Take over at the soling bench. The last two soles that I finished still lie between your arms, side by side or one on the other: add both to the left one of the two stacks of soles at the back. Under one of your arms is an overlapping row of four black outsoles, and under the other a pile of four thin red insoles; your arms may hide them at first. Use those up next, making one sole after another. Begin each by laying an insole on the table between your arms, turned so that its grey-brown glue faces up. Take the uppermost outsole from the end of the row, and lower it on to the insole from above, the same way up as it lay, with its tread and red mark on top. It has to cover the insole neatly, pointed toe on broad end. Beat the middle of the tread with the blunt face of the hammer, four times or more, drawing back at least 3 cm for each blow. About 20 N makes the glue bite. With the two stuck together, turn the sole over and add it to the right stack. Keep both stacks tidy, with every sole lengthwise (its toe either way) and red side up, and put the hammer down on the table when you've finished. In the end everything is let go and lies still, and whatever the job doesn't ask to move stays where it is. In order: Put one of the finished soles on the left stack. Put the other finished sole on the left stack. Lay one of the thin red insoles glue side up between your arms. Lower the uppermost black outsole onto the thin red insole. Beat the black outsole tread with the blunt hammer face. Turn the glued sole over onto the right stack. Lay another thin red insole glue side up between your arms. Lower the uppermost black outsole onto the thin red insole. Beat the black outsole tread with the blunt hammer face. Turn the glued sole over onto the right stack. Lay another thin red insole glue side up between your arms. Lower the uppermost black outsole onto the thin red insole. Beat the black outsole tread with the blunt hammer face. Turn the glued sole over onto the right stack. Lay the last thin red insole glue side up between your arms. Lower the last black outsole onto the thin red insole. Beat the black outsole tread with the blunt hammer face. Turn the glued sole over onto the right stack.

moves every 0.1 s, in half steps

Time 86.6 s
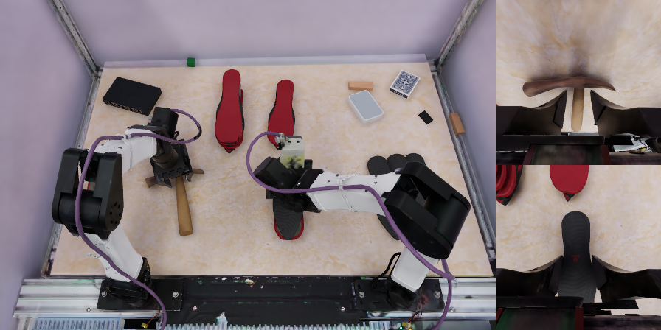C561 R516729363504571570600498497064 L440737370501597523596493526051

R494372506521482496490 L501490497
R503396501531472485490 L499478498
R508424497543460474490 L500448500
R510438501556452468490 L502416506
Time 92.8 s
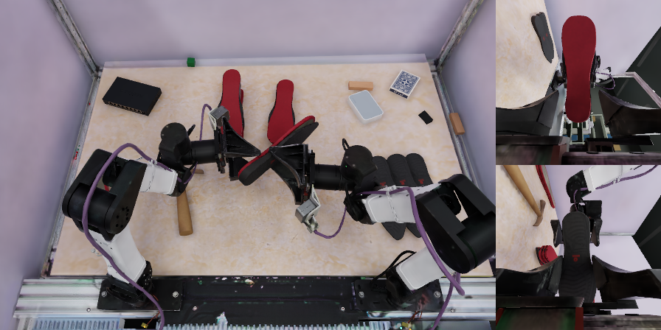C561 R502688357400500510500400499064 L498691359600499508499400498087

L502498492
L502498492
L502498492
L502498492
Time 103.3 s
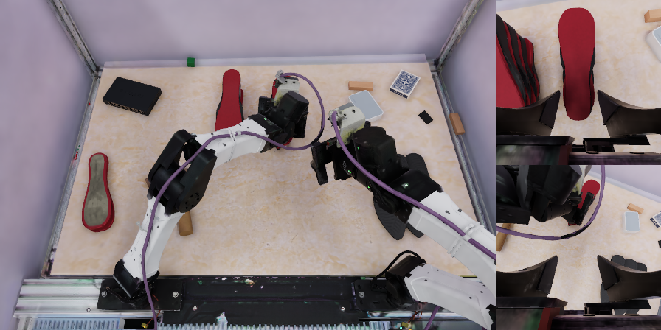C561 R538691364464552578591500542087 L514725410511560579599502484082

L501482502
L500472500
L498442497
L496410493
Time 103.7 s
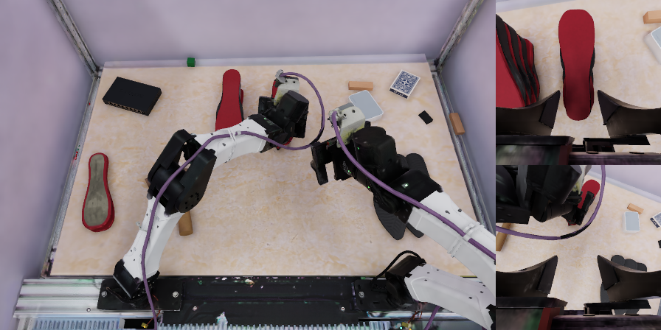C561 R538691364464552578591500542087 L514724410511560579599502484082

L485386488
L477370486503496498500
L436398475499494498500
L402432466496490501500
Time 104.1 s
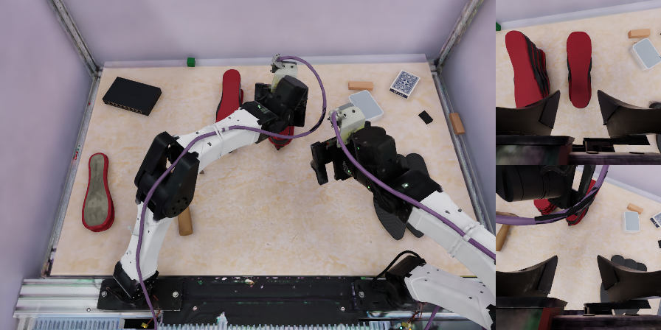C561 R538691364464552578591500542087 L513709409513558581599500484082

L362478454492488503500
L331516450489484505500
L324532453489484505500
L331528457493486500500
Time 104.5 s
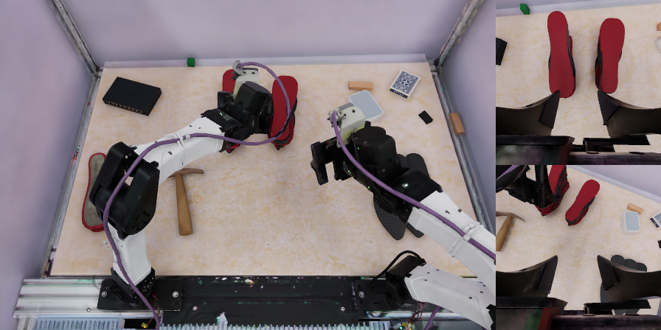C561 R538691364464552578591500542087 L485707399504562579600502494082

L342518459496488498500
L345512460498490497500
L345512460496492498500
L346518457494494499500
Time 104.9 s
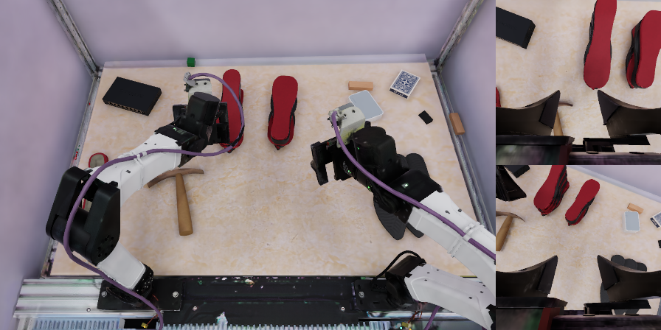C561 R538691364464552578591500542087 L458708393497563578600500504082

L346524454494496502500
L348528453492496503500
L350530452491498501500
L350530452491500501500
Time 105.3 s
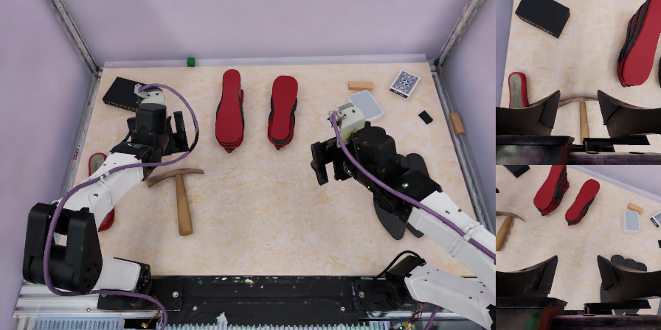C561 R538691364464552578591500542087 L431709386489564576599500514082

L353532450491500501500
L357534450491502501500
L360534450490504499500
L361534452490506499500
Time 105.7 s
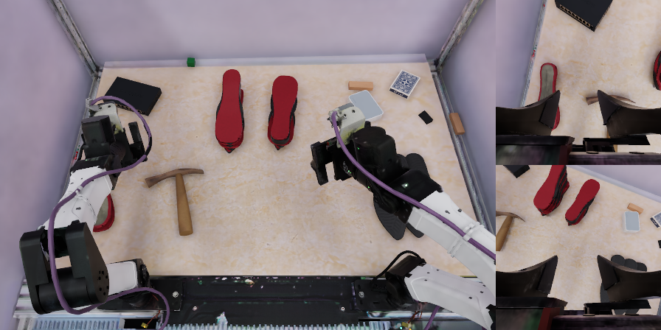C561 R538691364464552577591500542087 L404711378481566573597501524082

L364536452490508499500
L371540453489508498500
L409558466491512497500
L443568482492514495500
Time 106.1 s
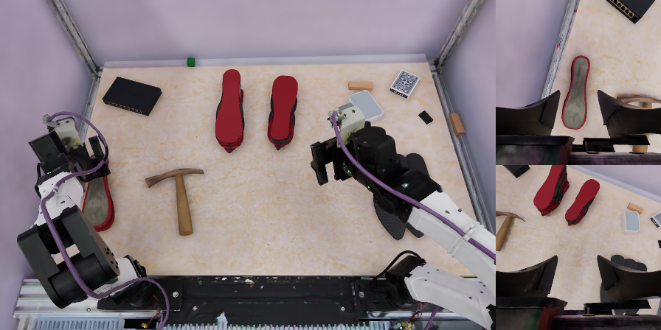C561 R538691364464552577591500542087 L381717370477570568595502530082

L482556502499518498500
L500552507501516497500
L507542503501512497500
L507532500499510496500
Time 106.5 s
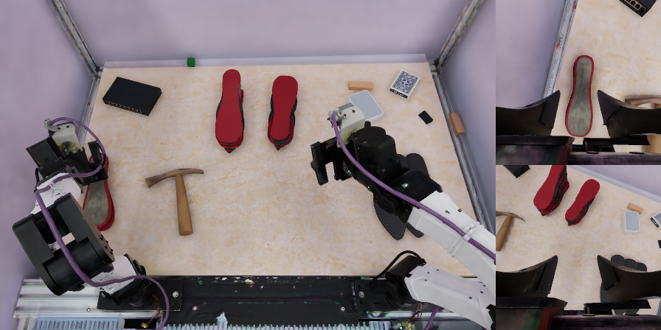C561 R538691364464552577591500542087 L380721371479569569597503526082

L506524498499508496500
L508522497498506494500
L508524495497506495500
L510526493496506493500
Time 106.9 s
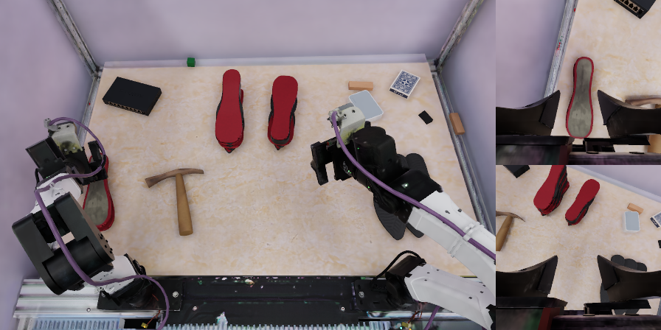C561 R538691364464552577591500542087 L379721371480568570597503525082

L509524492496506493500
L506518494497504495500
L503508498
hold
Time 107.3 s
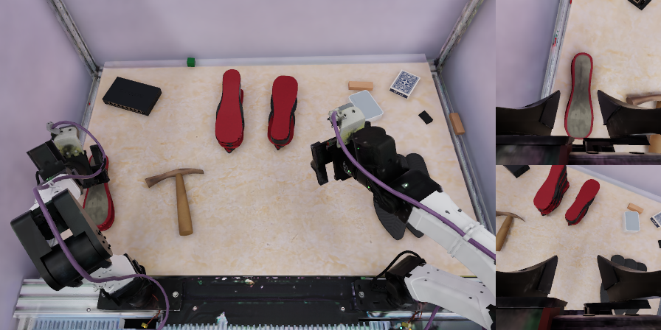C561 R538691364464552577591500542087 L380724370483570569597501523082

hold
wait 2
L507500496500506500500
L513500491500514500500
L512510490500514500500
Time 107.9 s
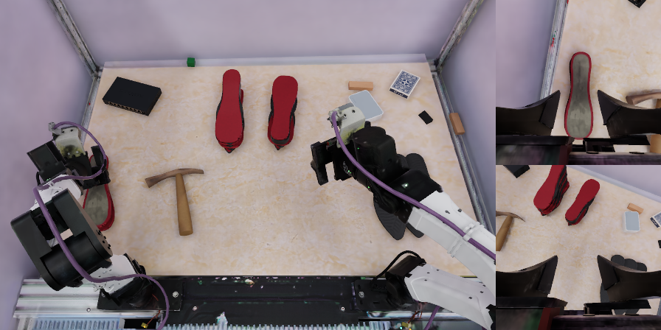C561 R538691364464552577591500542087 L381724370485570570598500521082

L509518492500510500500
L505514497
L501514502
L498514504
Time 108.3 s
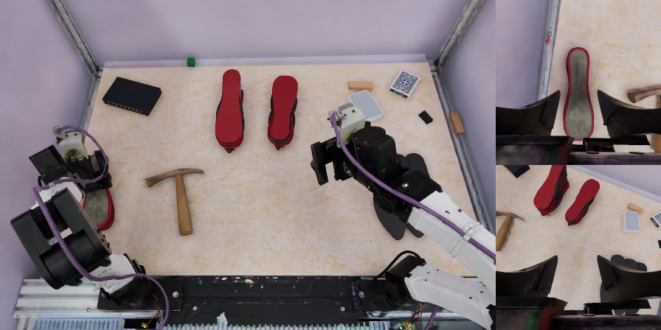C561 R538691364464552577591500542087 L382727369488571570599500517082

L499516503
L498516501
L497514502
L498512504
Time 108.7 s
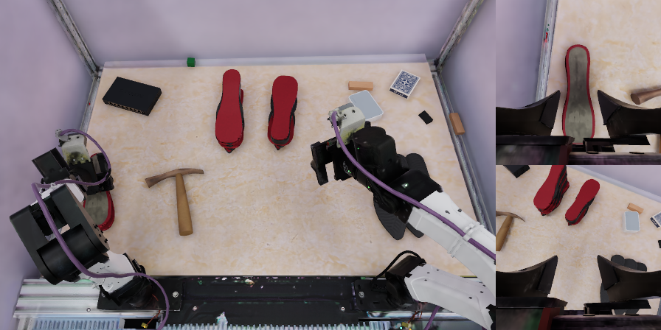C561 R538691364464552577591500542087 L382730369488571570599500516082

L498510504
L497506502
hold
hold
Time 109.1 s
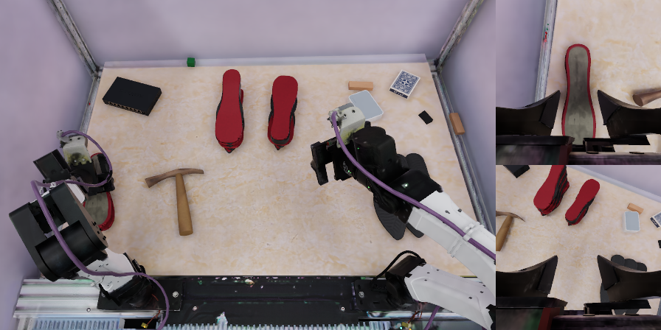C561 R538691364464552577591500542087 L382732369488570570599500516082

hold
hold
hold
L500500500500500500460
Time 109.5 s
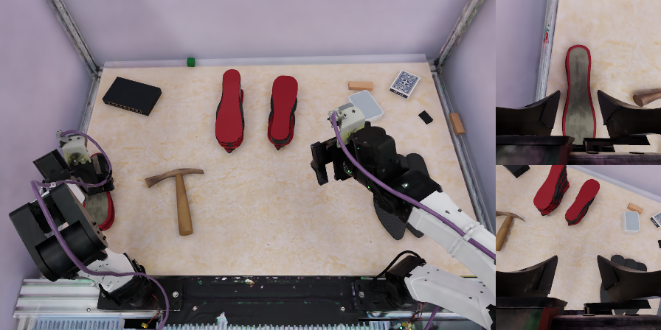C561 R538691364464552577591500542087 L382731369488570571599500516076

L502500499500500500460
L502500499500500500461
L500500500500500500478
L500500500500500500478
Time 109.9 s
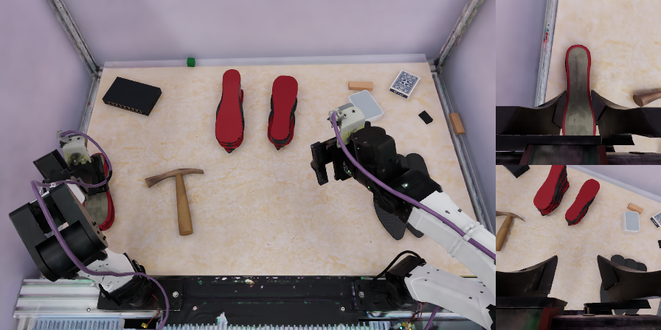C561 R538691364464552577591500542087 L382732369488570571599500516053

L500500500500500500479
R518510502499504498493 L500488500
R534520504497508495493 L500476500
R576544510492518488494 L500442500
R612562515489524483500 L500410500
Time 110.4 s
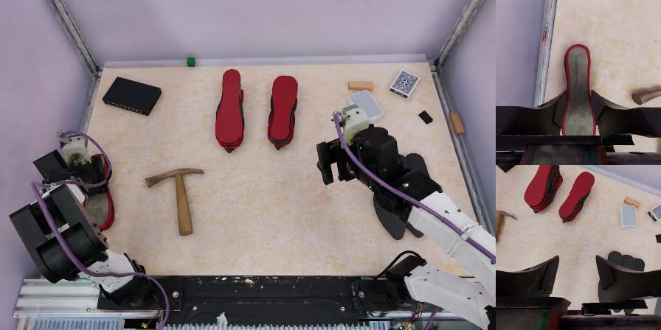C561 R544695365471556578593498536081 L383730368489571569599500516053

R640576517486528478500 L512386504
R646582512485528477500 L524378508
R639582512484524475500 L569412500501502502490
R634584515484522475500 L609446491496502498490
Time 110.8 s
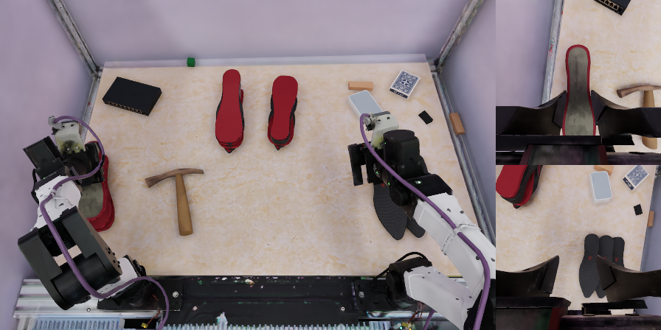C561 R570709366496566575598488516081 L387715370489568573599502513053

R600580518490514480500 L642476487495502496490
R571572521498506487500 L652498477492498495490
R529550522507498493500 L654514469491492497490
R510528527512494497500 L649516472492488498490
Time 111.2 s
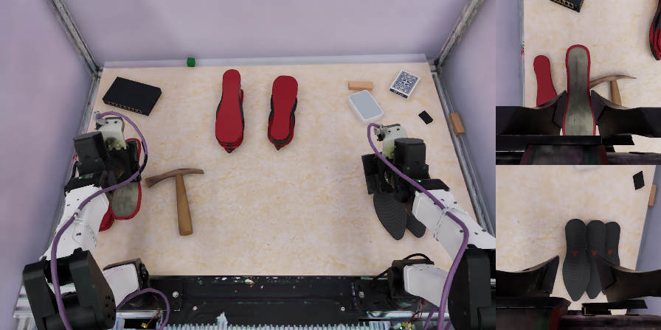C561 R582724365507573568598481510081 L415714369498569572600501502053

R498502530514494500500 L642512477494484499490
R497488528516494502500 L634508479497480499490
R498484523514496503500 L632506483500478500490
R498488516509496503500 L629506485501476502490
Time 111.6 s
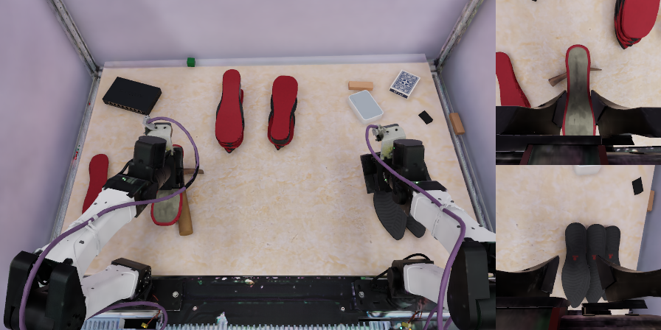C561 R581725367506571570598481511081 L442717364503572569600500496053

R499490513507496503500 L630502491504476502490
R498492511507496503500 L634486504510476501490
R498492511506498501500 L641472515515478497490
R497494507 L644470516517480496490
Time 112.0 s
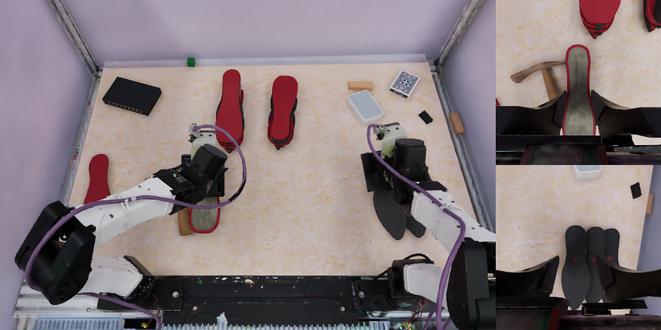C561 R581724368505569572598481511081 L466721361502574567600501495053

R499496503 L646474512515482497490
L649478508512484497490
L649480506512484497490
L648482504513486498490
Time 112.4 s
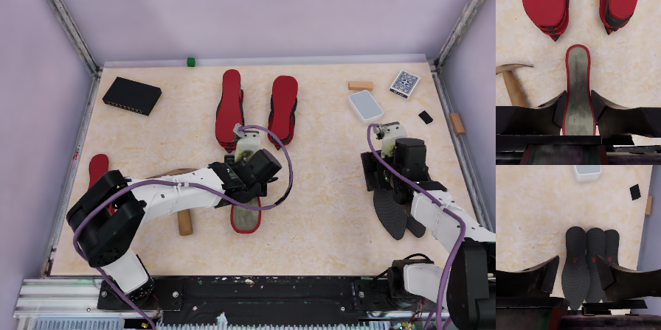C561 R581723369505569572598481511081 L492722361504574568600500495053

L635486503512488500490
L621492500513490501490
L579510504511488502490
L544524505511488502490
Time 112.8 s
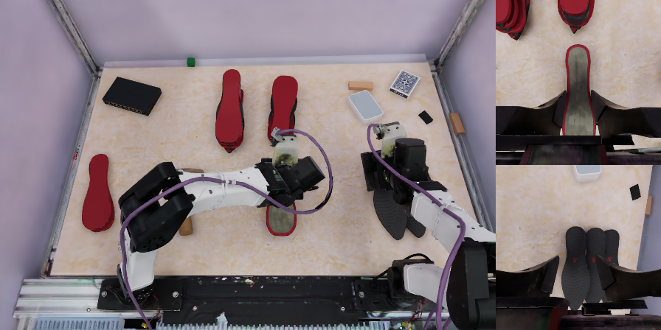C561 R581723369505569572598481511081 L512726360505573568600499494053

L513530506510488505490
L505526511513490501490
L506516513514492500490
L505512511513492498490
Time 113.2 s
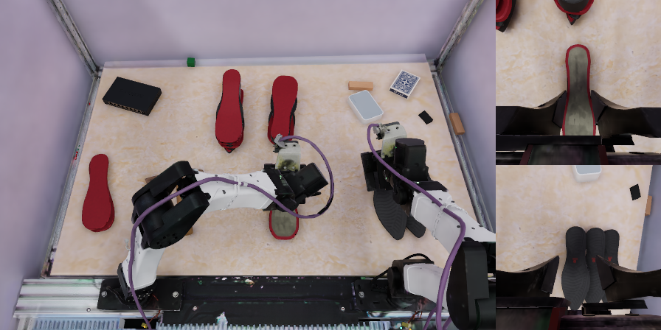C561 R581723369505569572598481511081 L513733360503574567600499496053

L500512507513494501490
L496514505511494502490
L494508506512494504490
L494504506512494504490
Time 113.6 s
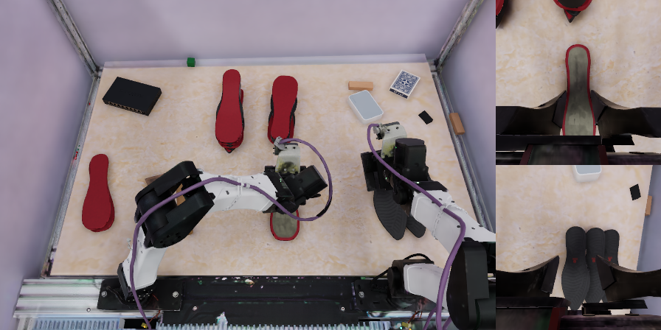C561 R581723369505569572598481511081 L514735360504573568600498496053

L493500504510494505490
L492500503510494505490
L491498501509494506490
L491498501509494506490
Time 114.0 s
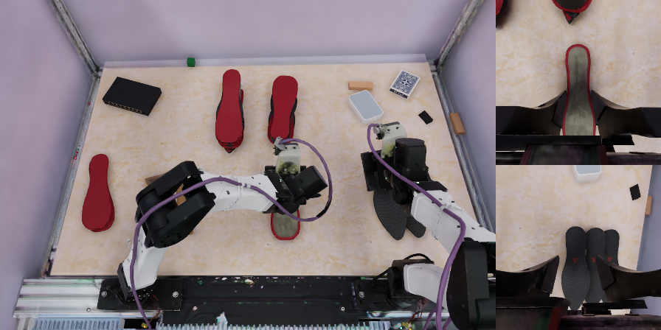C561 R581723369505569573598481511081 L514735361504572569600497497053

L491498501509494506490
L491498501509494506490
L491498501509494506490
L491496501506496506490
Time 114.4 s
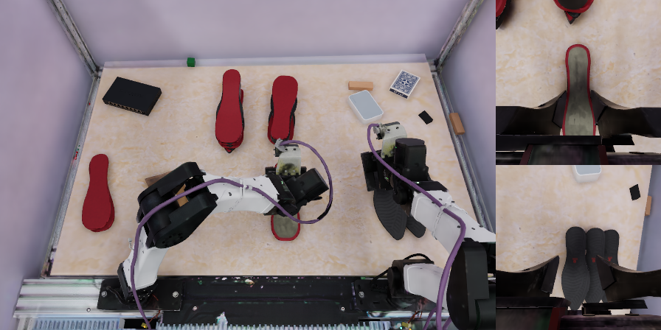C561 R581723369505569573598481511081 L514736360503571570600498498053

L492496503503498505490
L494496502
L496496501
hold
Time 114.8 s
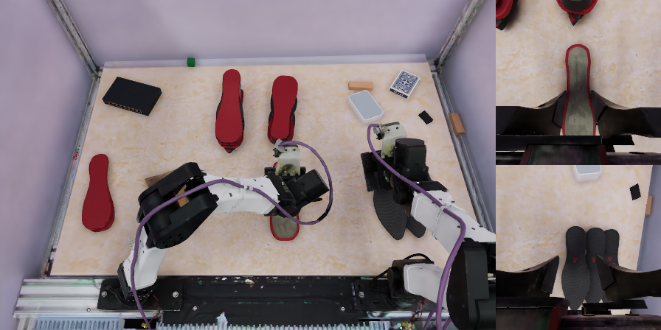C561 R581723369505569572598481511081 L513736361501570572600500499053

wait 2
L503496501
L503496501
L504496502
L504496502
L504496502
L504496502
L504496502
L504496502
L504496502
L504496502
L504496502
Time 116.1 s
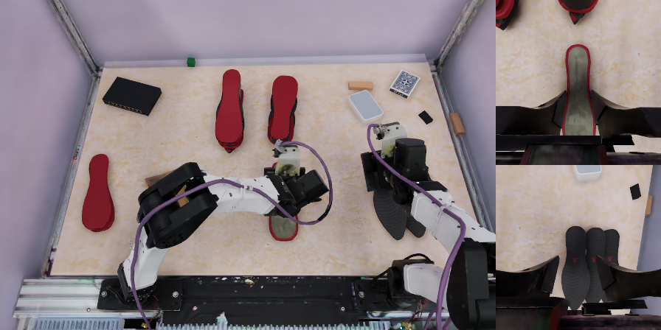C561 R581723369505569572598481511081 L512736360500570571600501499053

L504496502501500497530
L506496501501500497530
L504496499501500497526
L504496499
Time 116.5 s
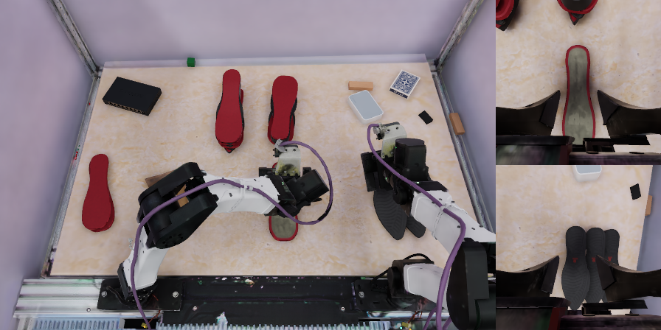C561 R581723369505569572598481511081 L513736360500570571600501499082

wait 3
R501514502 L503488501
R501528502502502499500 L503478501
R502544503 L501448502
R502560503502504499500 L497422499
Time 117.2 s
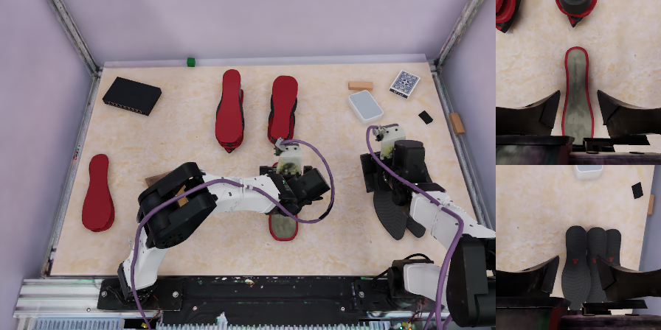C561 R581727368505569572598481511081 L513733361500570572600501499082

R503552505 L471410502494498499479
R504536509506506498500 L446414504489496498479
R506514513508506497500 L444446498488496500485
R505508511508506497500 L429478501483496504500
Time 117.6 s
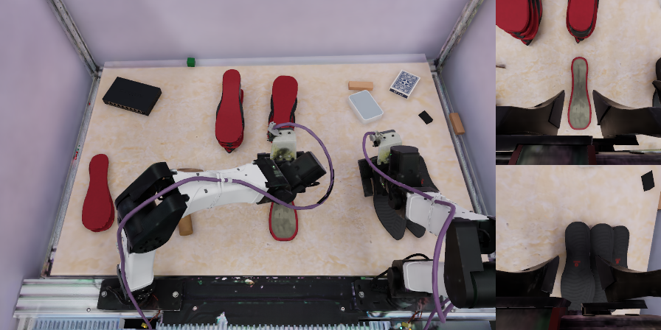C561 R582732368506570571598481511081 L511720362503570572600496500061

R503510505506504498500 L421506499478496507500
R503512501 L409518495475498509500
R503514498 L399518494474496507500
R503512498 L397516493476498506500
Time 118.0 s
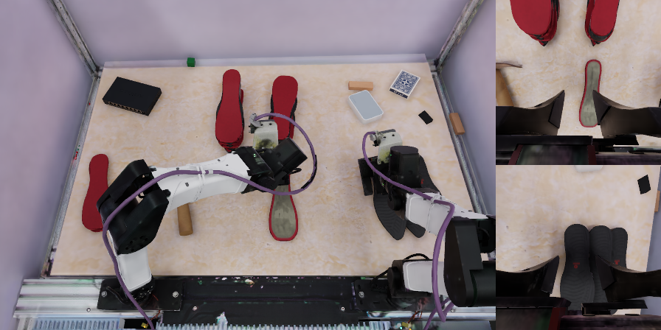C561 R582732370506568573598480510081 L499717365499575566600497505061

R503512498 L402516492474498505500
R502512496 L402518492473500503500
R502512496 L404520491472500504500
R501506497 L403522487472500504500
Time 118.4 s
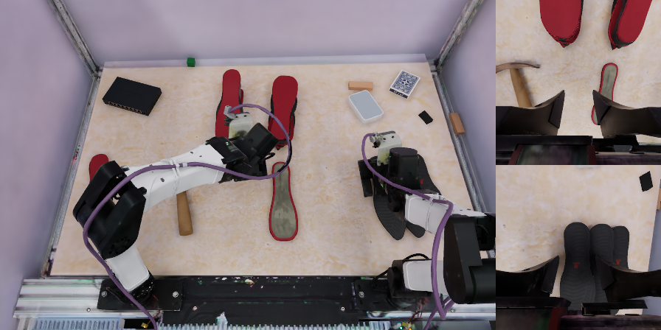C561 R582733369507568573598480509081 L487717367498580560600496509061

L406522485472500504500
L405522483471502502500
L405522483471502502500
L407522482471502502500
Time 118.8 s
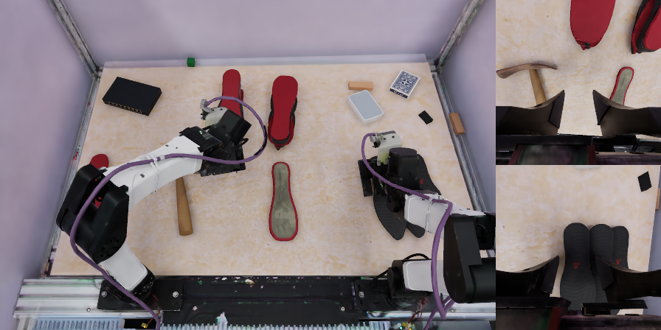C561 R582733369508568573598480508081 L472716370496585552599497513061

L409522481471502502500
L412522478469502501500
L412522478469502501500
L409522478468502499500
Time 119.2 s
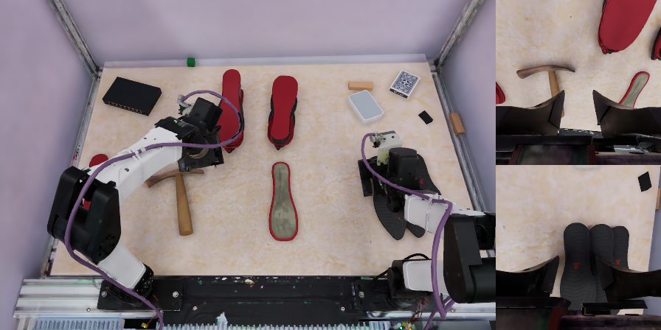C561 R582733369508568573598480508081 L458716372494590544599499517061

L412520478468502499500
L420518480472502497500
L434514483475504497500
L462510486481506496500
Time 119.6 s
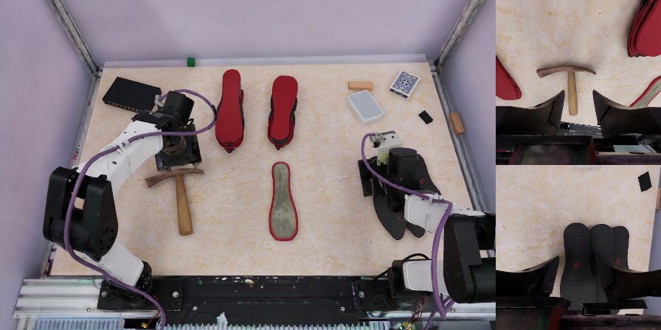C561 R582733369508568573598480508081 L445717371492594534598501520061

L478518488485506495500
L486528490485506495500
L486536490485504495500
L486540490486502497500
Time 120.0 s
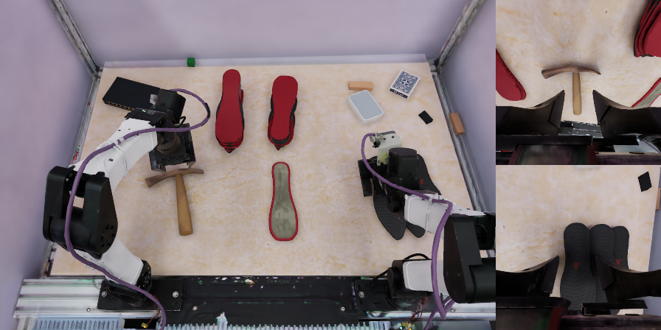C561 R582733369508568573598480508081 L442718371493595532598501519061

L489540490488502496500
L493540490490502495500
L497544488491502497500
L499550484489502498500
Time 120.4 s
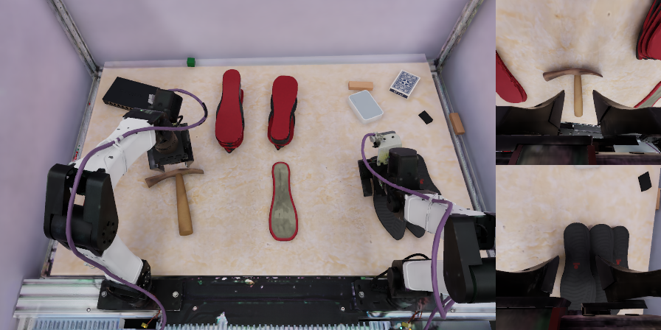C561 R582733369508568573598480508081 L440719373493595532598501519061

L500550481489502498500
L500544481489502498500
L501536483489502498500
L501532483489502498500
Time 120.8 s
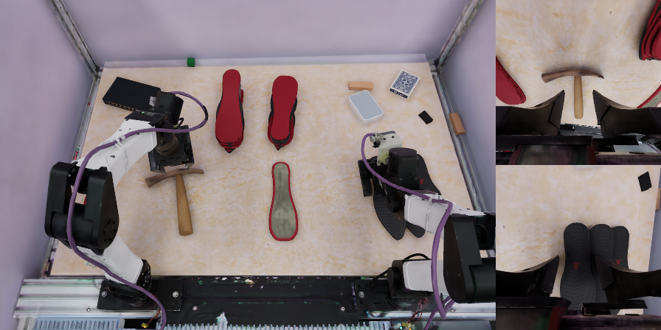C561 R582733369508568573598480508081 L440721372493595531598501518061

L500532481489502498500
L500528481491500497500
L498518487493500497500
L499506496
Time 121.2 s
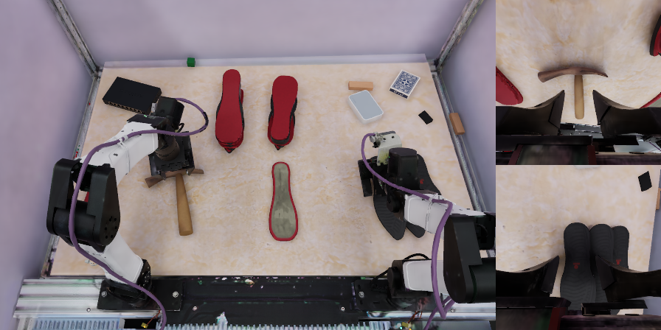C561 R582733369508568573598480508081 L440725370494596527598501518061

hold
hold
hold
hold
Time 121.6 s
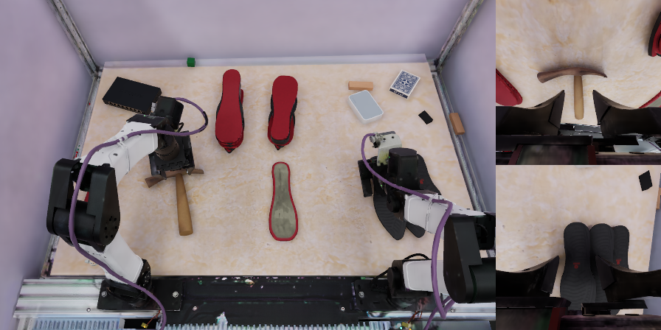C561 R582733369508568573598480508081 L441725370495596527598500518061

R501500502500500500460
R501500502500500500460
R501500502500500500461
R499498503500500500473
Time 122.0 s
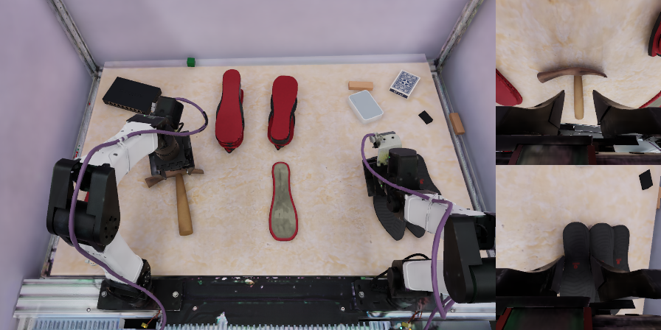C561 R582733369508568573598480508058 L441725370495596527598500518061

R499498503500500500473
R499498503500500500473
R499486503
R499472503
R497438502
R495406508
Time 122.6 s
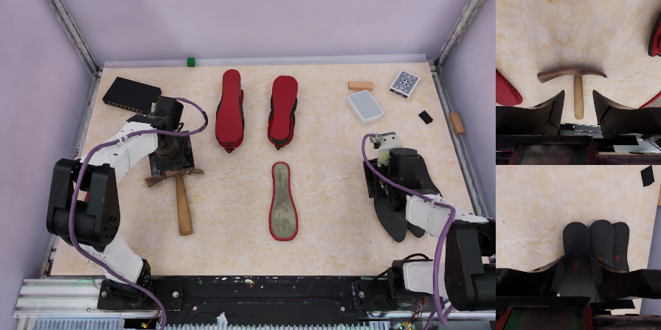C561 R582731367508570571598480509058 L441725370495596527598500518061

R468390516505502504490
R442400514504504507490
R397442500498506511490
R373476492493512512490
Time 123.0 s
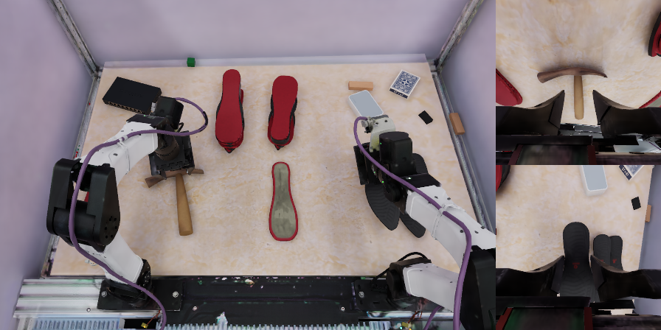C561 R569717370502568574598483513057 L441725370495596527598500518061

R357490493494518513490
R354492502498524516490
R356486510502530518490
R356478517506534520490
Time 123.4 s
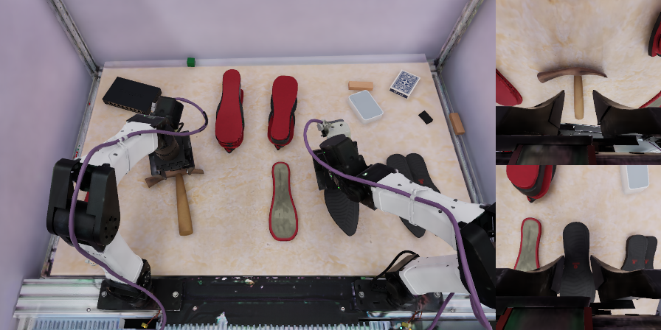C561 R542719367497572569598490515057 L441725370495596527598500518061

R353476519508534519490
R348478520509532521490
R375494517506530517490
R400508515507528515490
